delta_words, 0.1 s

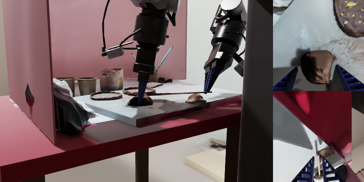R 210 170 917, -34 83 -45, 17 -42 -89, 17. L 8 185 861, -21 98 1, 6 0 100, 80. Camera 215, 0 18 98, 100 0 0

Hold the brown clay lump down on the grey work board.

R right 0 tipaway 0 close 1 L tipaway 0 close 40
